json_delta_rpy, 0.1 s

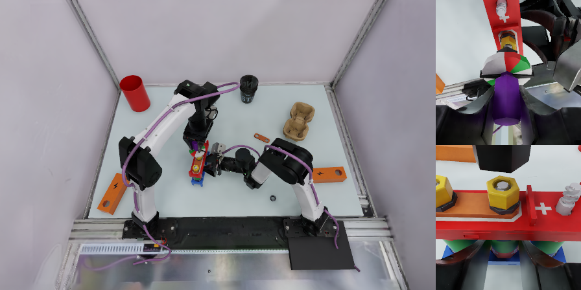R 253 110 68, 20 98 -6, 98 -20 1, 36. L 251 121 216, -1 1 -100, -34 -94 0, 26. Camera -183 30 969, 51 1 -86, 0 -100 -2

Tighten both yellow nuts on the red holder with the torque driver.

{"right": {"grip": 0.23}, "left": {"position": {"x": 0.1, "y": 0.1, "z": -2.4}, "rotation": {"roll": 0.0, "pitch": 0.0, "yaw": -1.4}, "grip": 0.14}}
